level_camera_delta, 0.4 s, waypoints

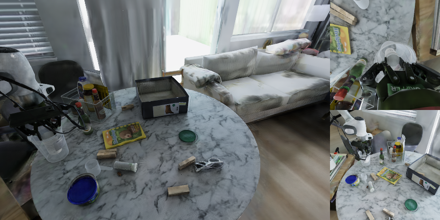R -478 453 484, -8 100 5, -82 -4 -58, 47. Camera 561, 0 56 83, 100 0 0

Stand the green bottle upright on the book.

R498501497501500499515
